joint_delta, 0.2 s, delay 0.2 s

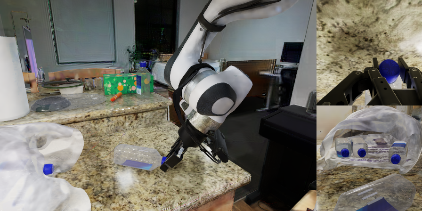R joints 33 -7 -17 -160 107 167 -126, 397 100 29, 40 36 -84, -64 77 3, 32. Camera -10 422 391, 78 -55 -31, -57 -82 2

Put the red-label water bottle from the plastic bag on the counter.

R493512498511532503457529
